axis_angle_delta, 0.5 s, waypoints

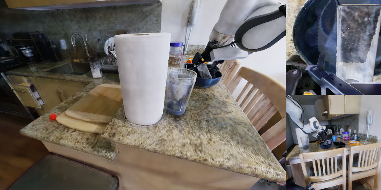R 635 -93 83, 35 -26 -90, 57 82 -2, 85. Camera 336 533 304, 69 -50 -53, -60 -80 -2

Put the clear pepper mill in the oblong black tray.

position: 0.4 -0.1 -1.8; rotation: 0.31 -0.93 0.20 1.2; gripper: 8.1
